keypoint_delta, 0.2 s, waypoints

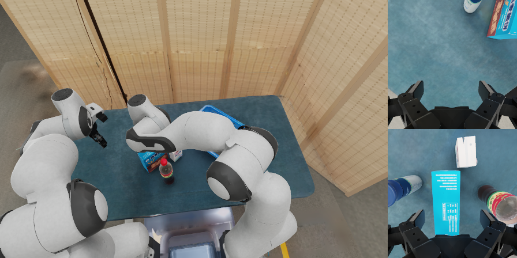R -215 936 527, 0 100 -2, 67 -1 -74, 85. L -454 874 518, -1 100 3, 79 3 -61, 85. Camera 1148, -1 83 55, 100 1 0

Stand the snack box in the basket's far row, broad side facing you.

R489511504500498503501500503 L496498488498497493509503491
